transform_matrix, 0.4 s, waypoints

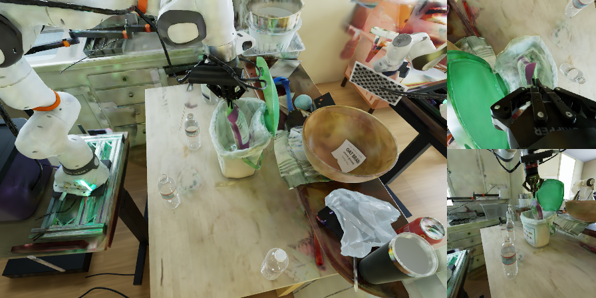R 593 -13 339, 16 -6 -99, -92 35 -17, 5. Camera 528 -599 880, 4 60 -80, 100 -7 0
matrix: -0.359 -0.920 0.160 0.593 -0.933 0.354 -0.057 -0.013 -0.004 -0.170 -0.985 0.339; gripper: 0.005

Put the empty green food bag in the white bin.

matrix: -0.363 -0.917 0.162 0.585 -0.932 0.357 -0.068 -0.007 0.004 -0.176 -0.984 0.286; gripper: 0.000
